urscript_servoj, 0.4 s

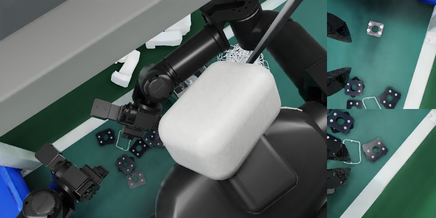R joints -66 -14 100 -99 -120 34 -62, 296 97 43, 19 19 -96, 66 -75 -1, 11. L joints -75 86 -114 -140 140 9 65, 202 264 87, -1 -1 -100, 27 -96 0, 51. Camera 73 110 1128, 19 -13 -97, -57 -82 0
servoj([-1.1503, -0.2425, 1.7448, -1.7355, -2.0974, 0.5903, -1.0872]) # right
rq_move(224) # right
servoj([-1.3175, 1.4932, -1.9896, -2.4348, 2.4433, 0.1592, 1.1281]) # left
rq_move(114) # left

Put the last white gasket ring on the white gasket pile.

servoj([-1.1455, -0.2382, 1.7493, -1.7270, -2.0894, 0.5880, -1.0804]) # right
rq_move(225) # right
rq_move(113) # left
